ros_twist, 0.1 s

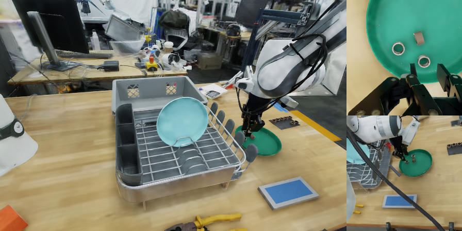R 561 120 51, -3 2 -100, -98 19 3, 35. Camera 125 539 480, 79 -20 -58, -21 -98 5

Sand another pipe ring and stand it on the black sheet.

twist: {linear: {x: 0.000, y: 0.000, z: 0.000}, angular: {x: 0.04, y: -0.01, z: -0.03}}
gripper: {position: 0.035}
